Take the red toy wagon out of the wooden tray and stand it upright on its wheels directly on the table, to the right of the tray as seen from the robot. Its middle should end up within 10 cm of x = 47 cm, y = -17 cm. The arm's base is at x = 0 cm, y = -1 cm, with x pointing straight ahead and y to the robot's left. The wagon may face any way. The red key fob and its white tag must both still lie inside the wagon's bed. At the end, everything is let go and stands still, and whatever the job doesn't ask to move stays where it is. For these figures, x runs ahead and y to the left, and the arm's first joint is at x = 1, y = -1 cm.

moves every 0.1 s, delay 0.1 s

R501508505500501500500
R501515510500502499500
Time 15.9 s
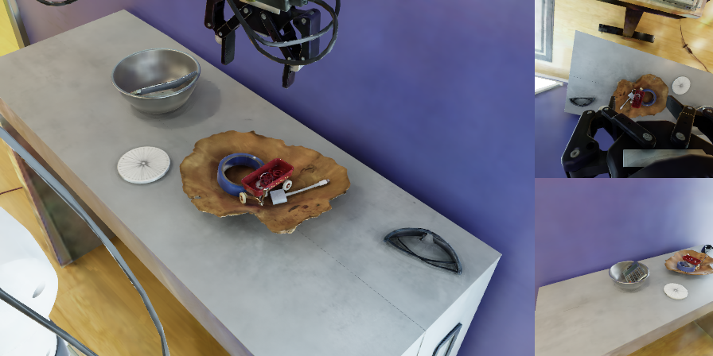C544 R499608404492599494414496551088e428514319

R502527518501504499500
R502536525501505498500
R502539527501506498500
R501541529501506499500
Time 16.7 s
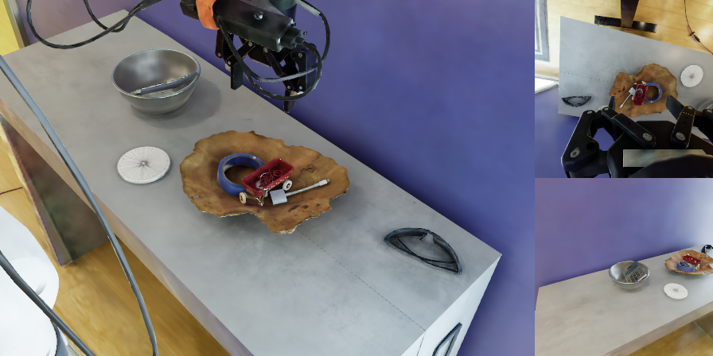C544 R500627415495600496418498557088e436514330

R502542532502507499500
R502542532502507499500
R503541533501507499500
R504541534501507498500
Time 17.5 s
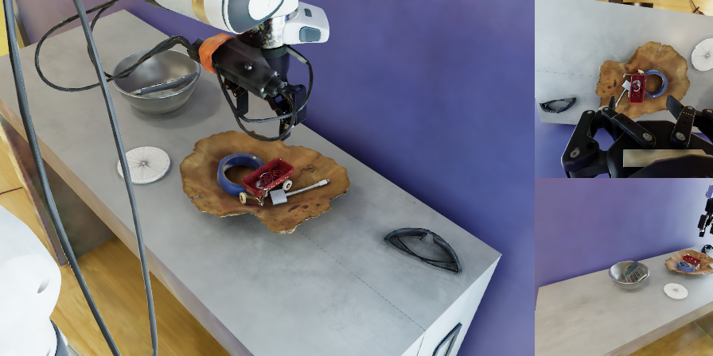C544 R500652430497600499425498566088e449519349

R508538525500505498500
R507533521500504498500
R507527518500504498500
R506521515500503498500
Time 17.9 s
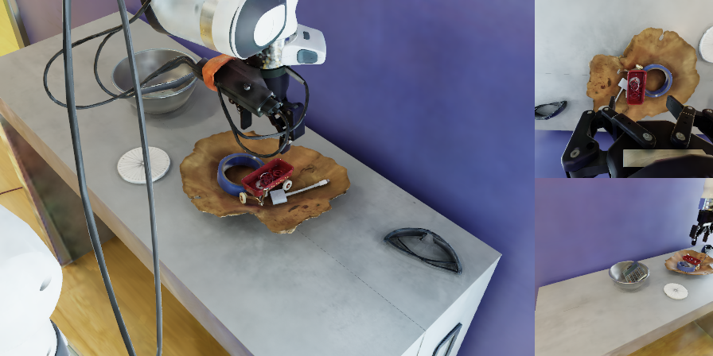C544 R500664436498600499428499569088e454524358

R506516513500502498500
R506512510
R506510508
R506510507
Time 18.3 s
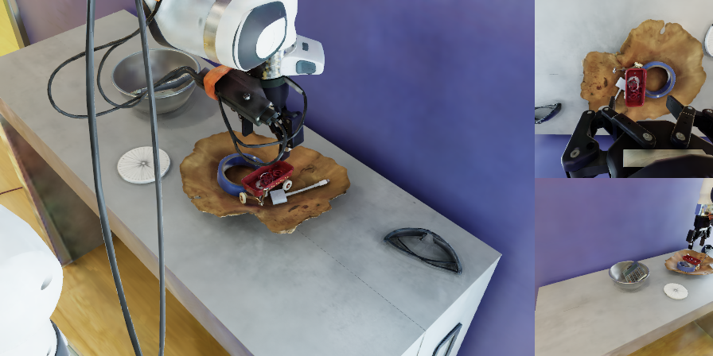C544 R500669438498600499429499570088e457526361

R505510507
R505510507
R505508506
R505505506
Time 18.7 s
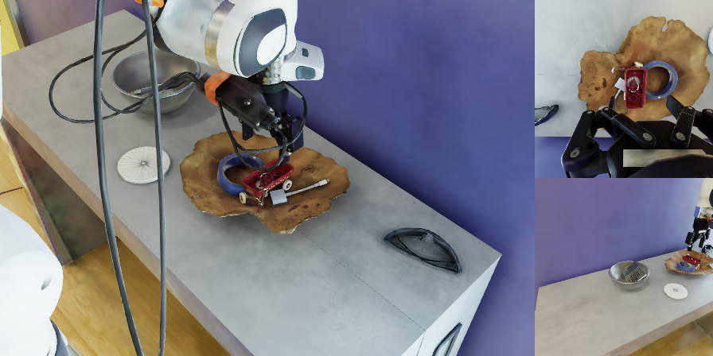C544 R501671438498600500429499570088e458528363

R505503505
R506501505
R505500505
R504500504
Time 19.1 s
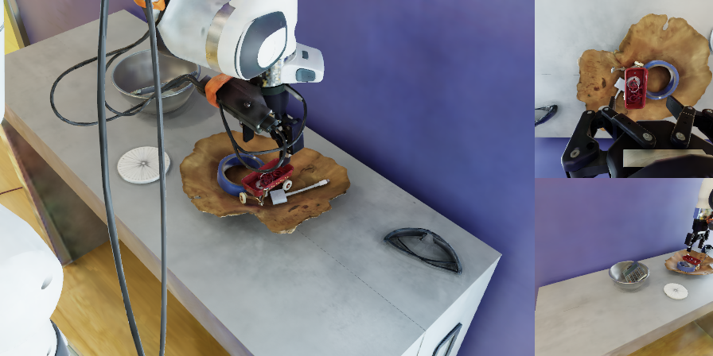C544 R501673439499600499429499570088e458528364

R503501503
R502501501
hold
hold
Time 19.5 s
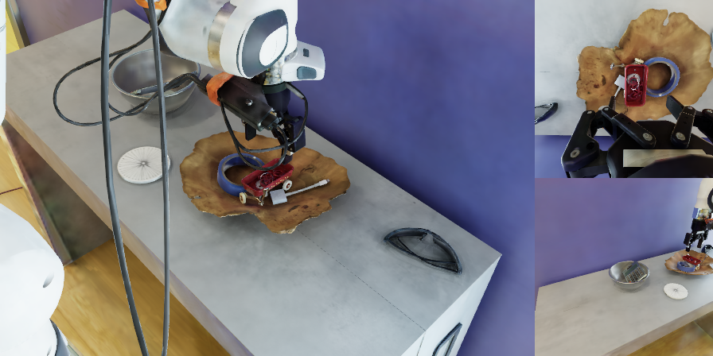C544 R502673440500600499429500571088e459529365

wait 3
R499506499
R498514499
R498523498
R497528498
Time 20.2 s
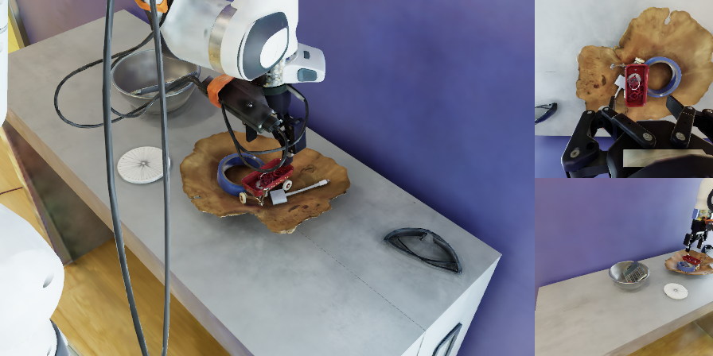C544 R502674440500600500429500571088e459530366

R498528498
R498521498
R499517499
R500513500
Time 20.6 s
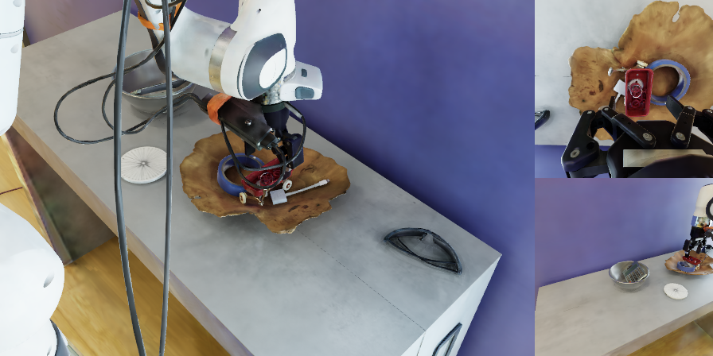C544 R501682439500600499429500571088e461533369

R501511501
R501510501
R501509501
R501509501
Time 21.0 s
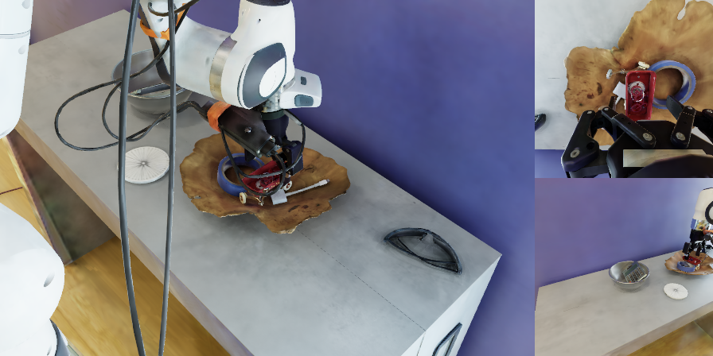C544 R501685439500600499429500571088e462535371

R501510501
R500508501
R500506501
R500503501
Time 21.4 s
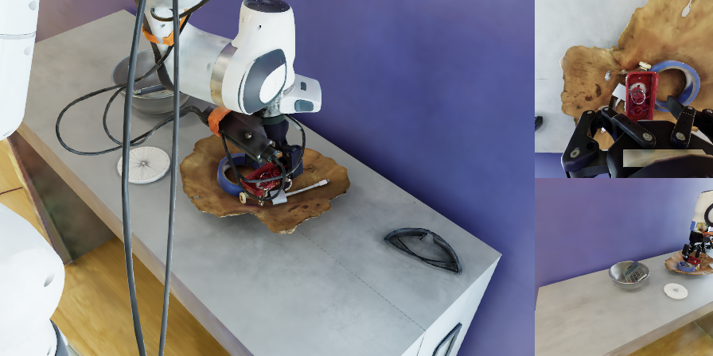C544 R501688439500600499429500571088e463536372

R501501501500499500460
R501500500500500500460
R501500500500500500460
R500501499500500500460
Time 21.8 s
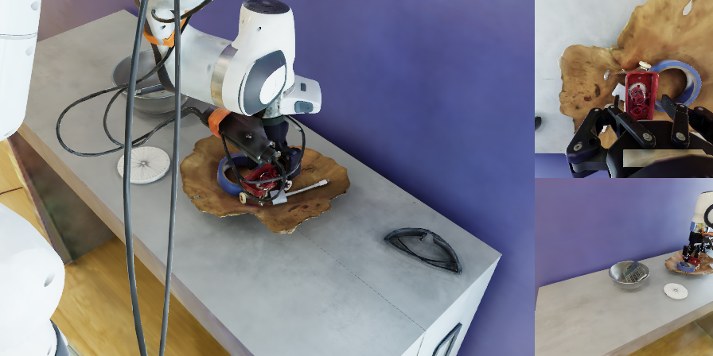C544 R501688439500600499429500571070e464537373

R500501500500500500460
R500501500500500500460
R500501500500500500460
R500501500500500500460
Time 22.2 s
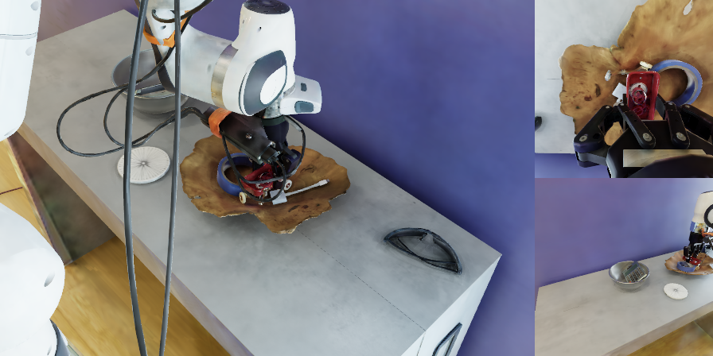C544 R501688439500600499429500571050e464537373

R500495500500500500460
R500489500
R500475500
R499461499
R498442498
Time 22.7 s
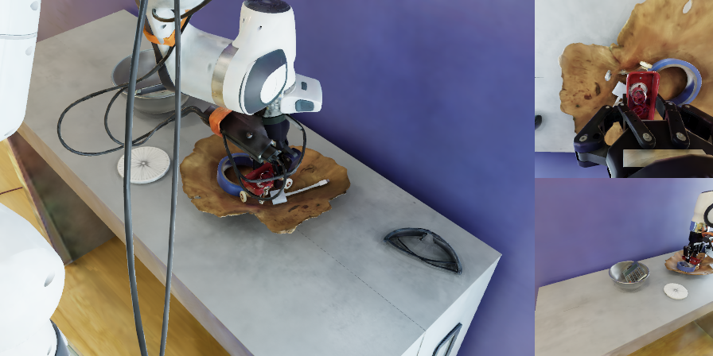C544 R502688440500600500429500571050e464537373

R497428496
R495440494
R492458493
R490477491
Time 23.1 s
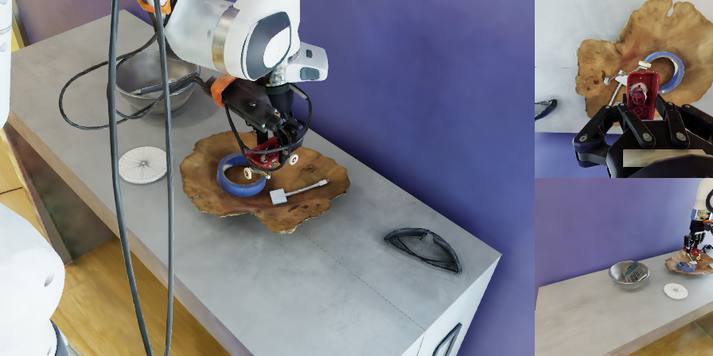C544 R504674441502600500429501571050e459530366

R488491490
R488495490
R489495491
R491493493
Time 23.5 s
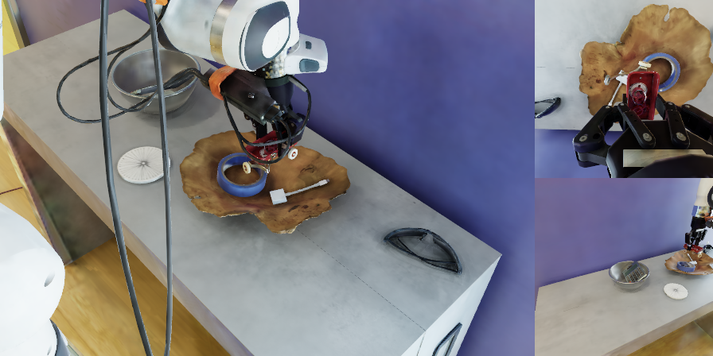C544 R503670441501600500429501571050e458528364

R494492495
R498493497
R500495498
R501499499
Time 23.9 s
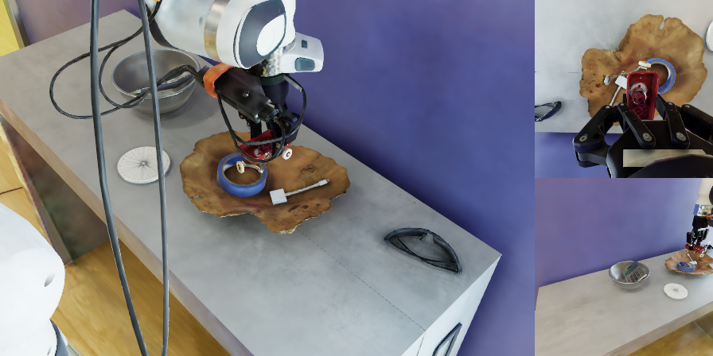C544 R501669439500600499430501571050e457527363

R502501500
R502503500
R502503501
R501502502
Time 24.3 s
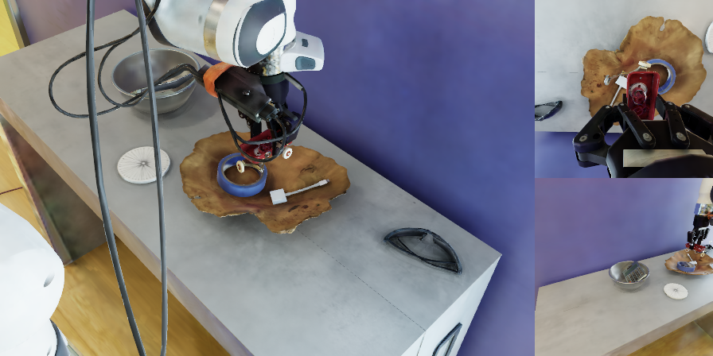C544 R501668439500600499429500571050e456526362

R501502502
R501502502
R501502502
R501502502
R501502502
R501502502
R501502502
R501501502
R502501503
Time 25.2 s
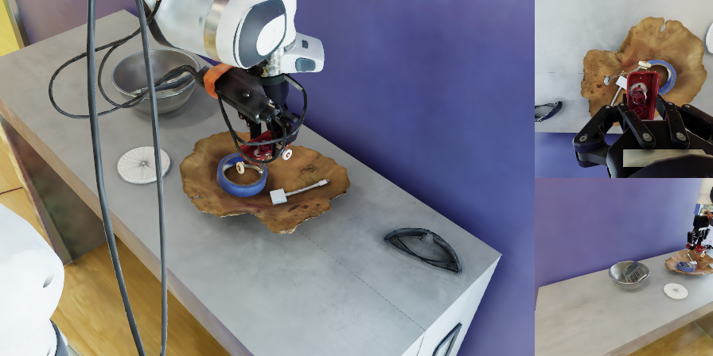C544 R501668439500600499429500570050e456527362

R502500503
R502500503
R501500502
hold
hold
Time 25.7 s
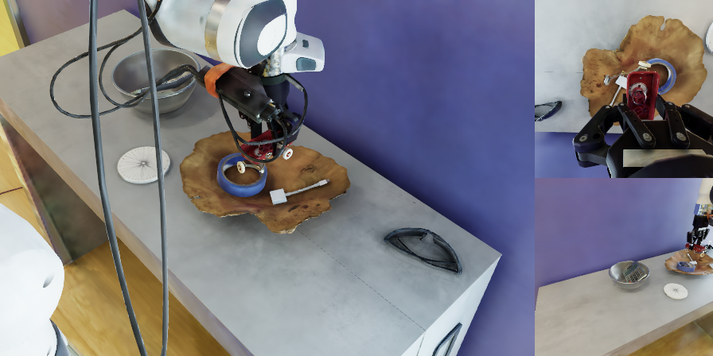C544 R501668439500600499429500570050e457527362

hold
R505500494
R509500487
R517499475
R523499464
R521499462
R521497457
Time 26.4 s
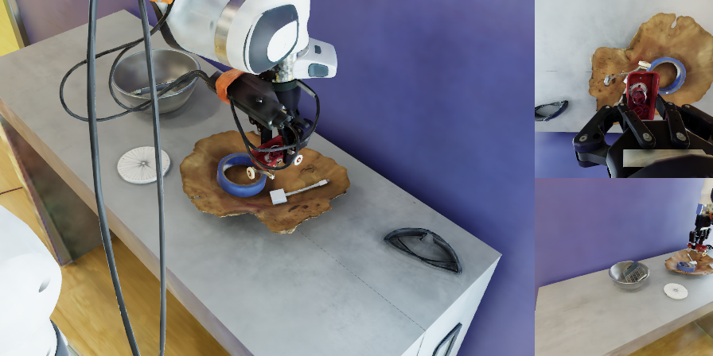C544 R507669435500600499429500571050e458527361

R519495456
R519492453
R520491451
R520490450
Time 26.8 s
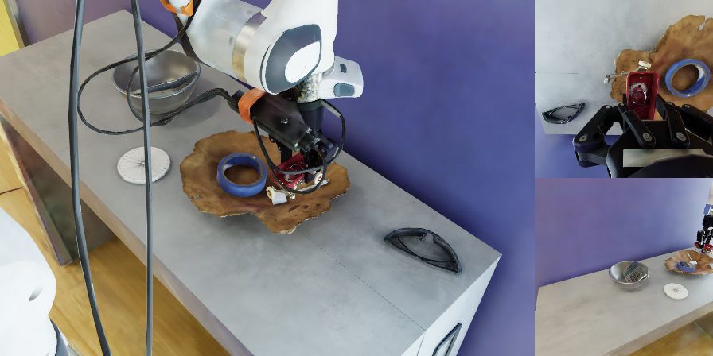C544 R516670424499600499430500571050e461526358

R520491450
R519491451
R519492452
R519492452
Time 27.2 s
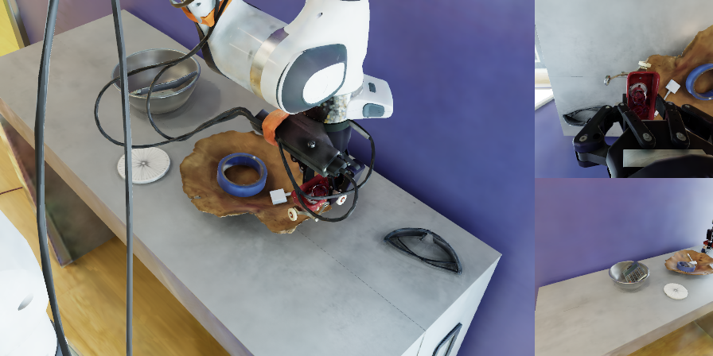C544 R525669411499600499430500571050e462525353

R519494453
R519497453
R518499454
R516509458
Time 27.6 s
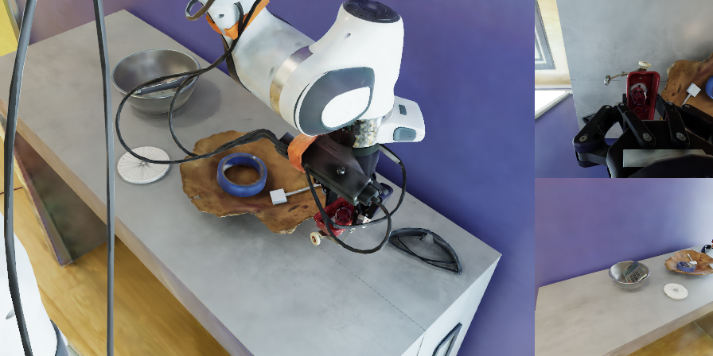C544 R532669400499600499430500571050e464524350

R514518462
R512526467
R508534475
R505537482
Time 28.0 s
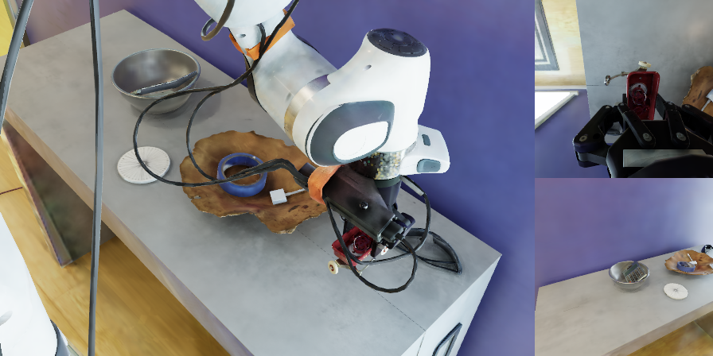C544 R539674388500600500430500571050e468526349

R503535488
R502526493
R502520497
R502515500
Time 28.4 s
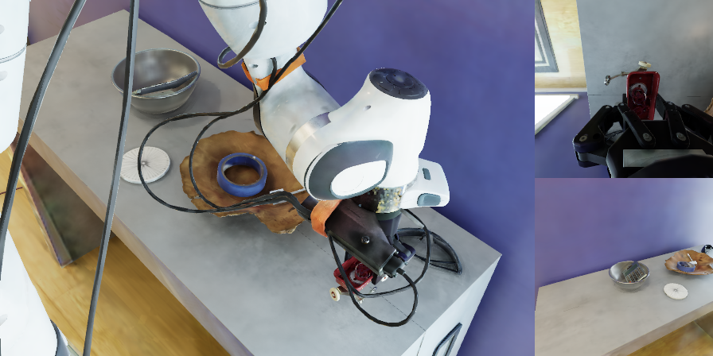C544 R540684384499600499430500571050e474530351

R502513501
R502512501
R502511500
R502508500
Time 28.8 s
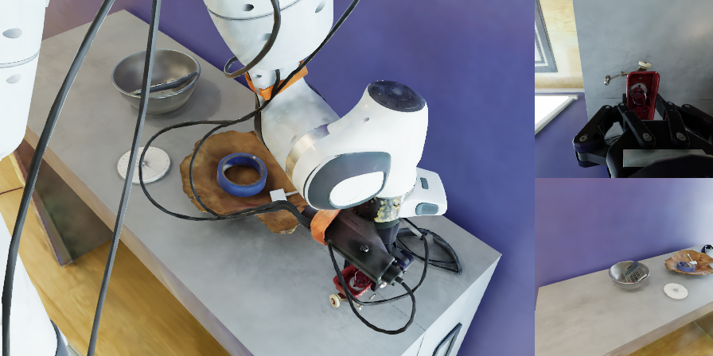C544 R540688384500600499430500571050e476533353

R501508499
R501508500
R501508500
R501506500
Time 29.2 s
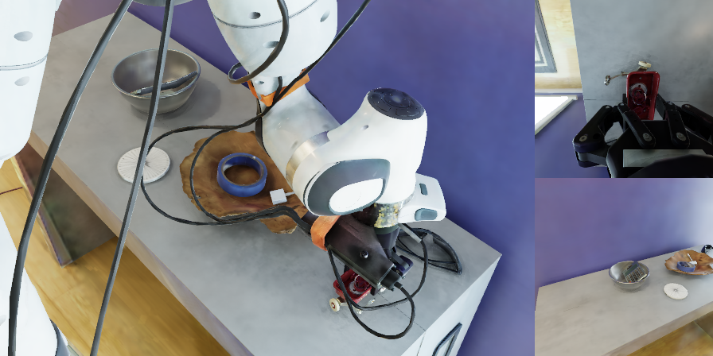C544 R540691384500600499430500571050e478534354

R501503500
R500503499
R499503498
R499502498
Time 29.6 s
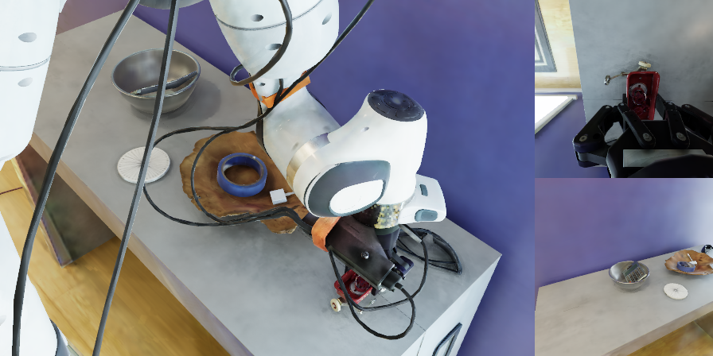C544 R541691384500600499429500571050e479535354

R499502498
R499502498
R498502498
R498502498
R498502498
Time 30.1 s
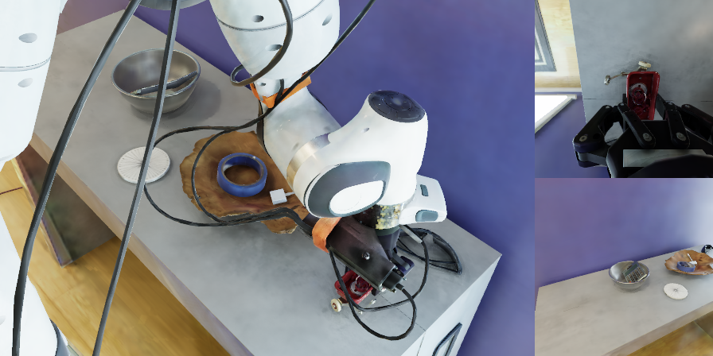C544 R541691384500600500429500571050e479535354

R498502498
R498502498500500500538
R498501498500500500538
R498500498500500500538
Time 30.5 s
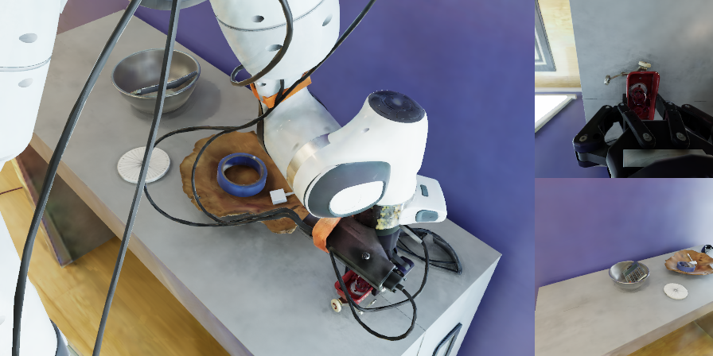C544 R541691384500600500429500570054e479535354

R499498499500500500529
R500488501500500500521
R500478502500500499511
R500459502
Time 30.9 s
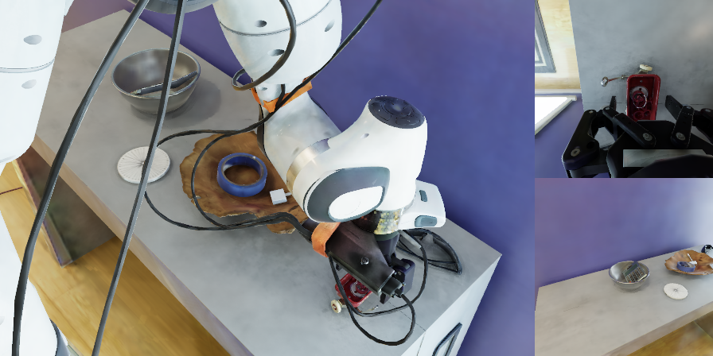C544 R540693383499600499429500571087e479535354

R500440502
R497423500
R494412498
R490430497
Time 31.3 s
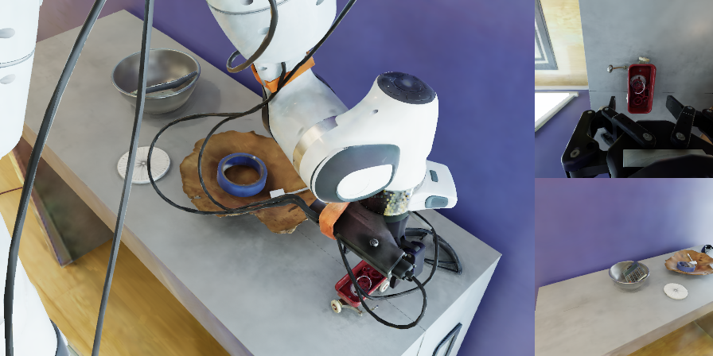C544 R543682385500600501429500570088e474531351

R487452496
R486474495
R487488495
R489492495
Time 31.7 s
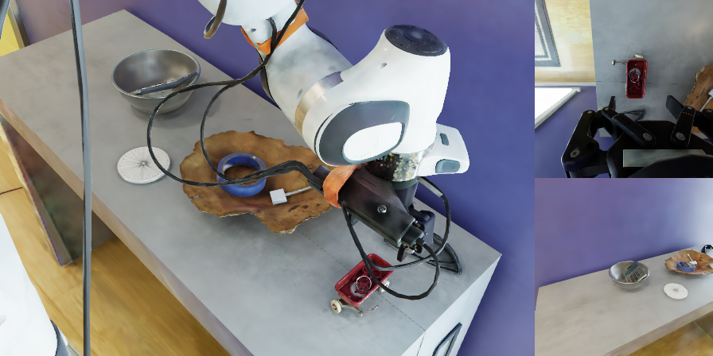C544 R543669385501600501428499570088e466524346

R492492497
R496491499
R498492500
R500495500
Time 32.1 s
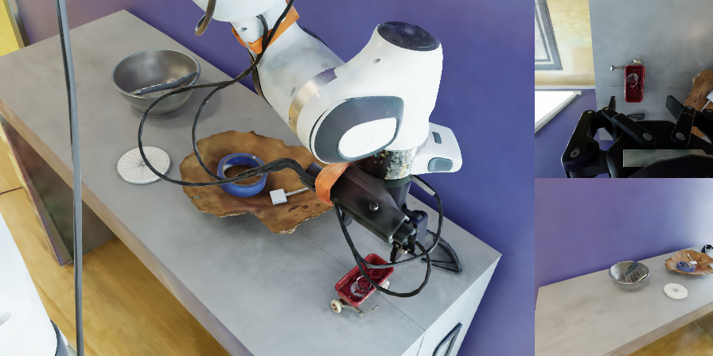C544 R540668384500600499429501570088e464523345

hold
hold
R501503500
R501503500
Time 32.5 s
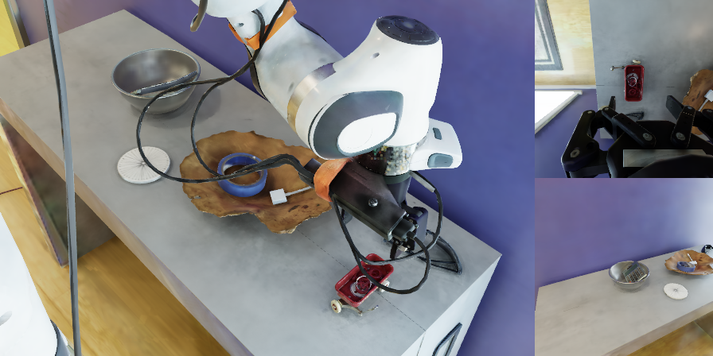C544 R540666384500600499429501571088e463522344

R502502501
R502502501
R502502501
R502502501
R502502501
R502502501
R502502501
R502502501
R502501501
R503500501
R503500501
R503500501
R502500501
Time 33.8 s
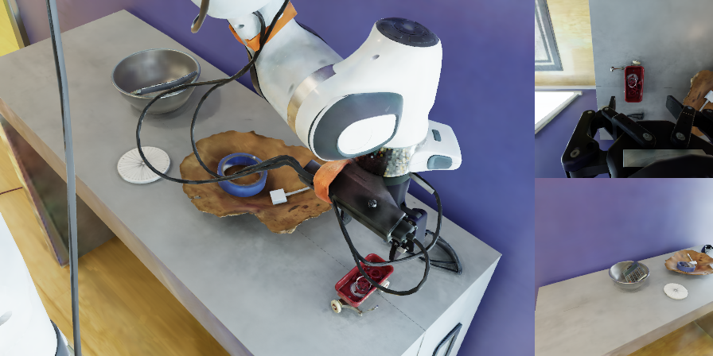C544 R540667384500600499429501571088e463522345

hold
hold
hold
hold
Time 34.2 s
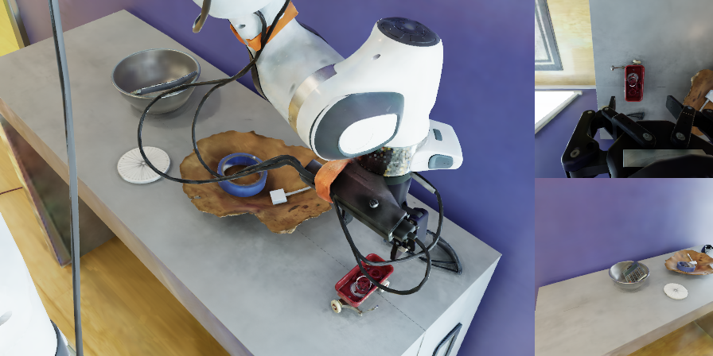C544 R540667384500600499429501571088e463523345

hold
hold
hold
hold
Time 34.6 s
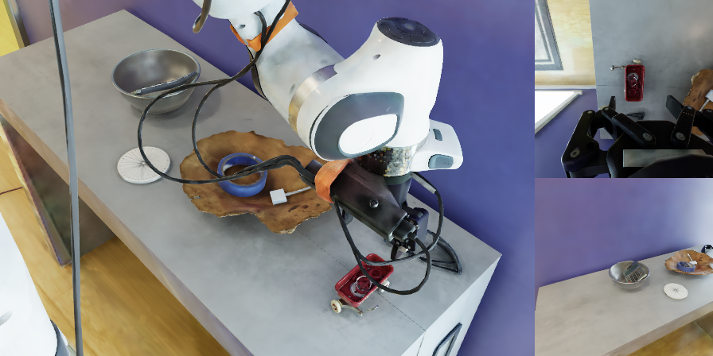C544 R540667384500600499429501571088e463523345

hold
hold
hold
hold
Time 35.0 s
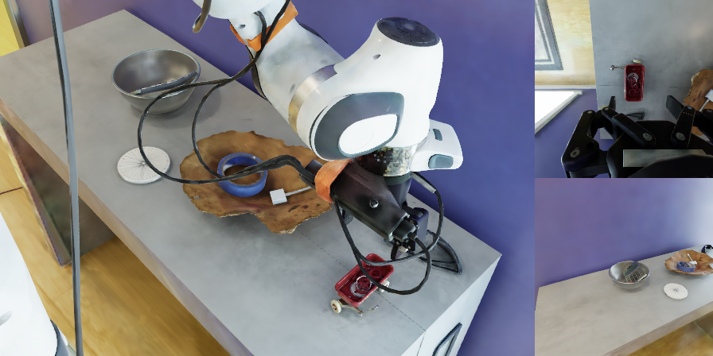C544 R540667384500600499429501571088e463523345

done
